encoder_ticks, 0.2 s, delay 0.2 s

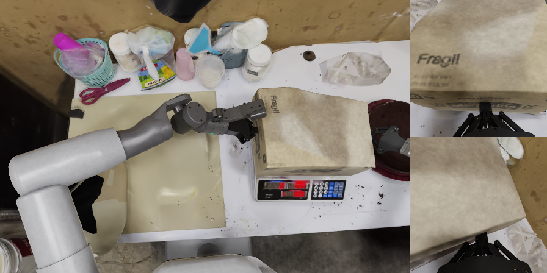R joints 99 98 -118 -70 49 -39 56, 399 -508 222, 65 60 -47, 75 -41 53, 0. L joints -103 18 113 -87 -92 20 -22, 424 -164 228, 4 -78 -62, -100 -8 3, 0. Camera 174 8 975, 31 -2 -95, -7 -100 0
3173,3164,708,1250,2608,1599,2683,0,872,2252,3329,1057,998,2274,1799,0

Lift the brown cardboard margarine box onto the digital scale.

3167,3134,688,1261,2640,1550,2679,0,893,2233,3316,1070,1002,2235,1794,0
